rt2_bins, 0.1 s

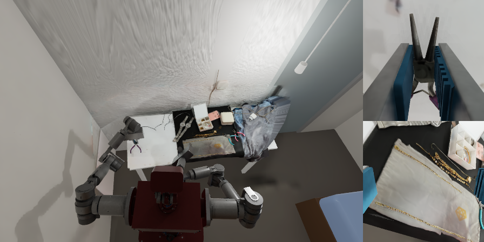R 398 -82 163, 75 -14 -65, 41 -68 61, 73. L 489 286 46, 0 0 -100, 18 -98 0, 14. Camera -122 -37 1321, 54 -1 -84, 2 -100 3

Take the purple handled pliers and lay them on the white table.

0 128 128 128 128 128 128 1 128 128 126 128 128 128 255
